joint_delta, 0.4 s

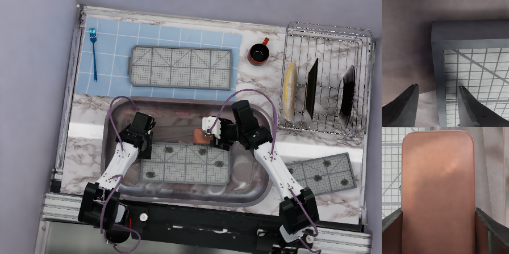R joints 31 108 82 -35 -46 -50, 315 10 123, -9 80 -60, 100 8 -4, 51. L joints -12 92 52 -47 0 -15, 228 252 27, 5 0 -100, 6 -100 1, 33. Camera 148 55 1505, 14 2 -99, 13 -99 0

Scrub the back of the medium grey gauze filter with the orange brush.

R620330271655565632460 L503511487533501492502
